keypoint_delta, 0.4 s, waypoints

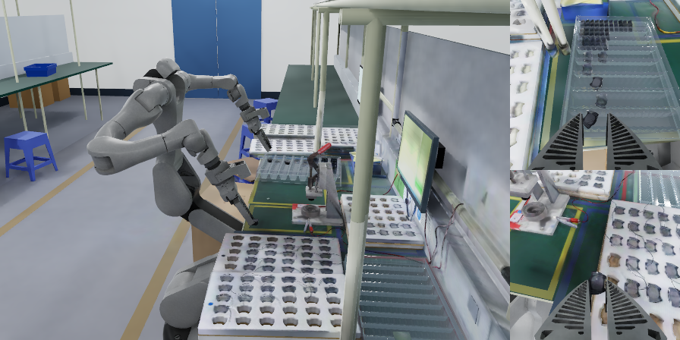R -18 715 1448, 50 86 3, 9 -2 -100, 26. L 73 710 2295, 50 86 -9, -18 0 -98, 41. Camera 818, 0 34 94, 100 0 0

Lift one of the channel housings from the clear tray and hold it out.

R462507493505501485496502494 L500500500501500504499500495
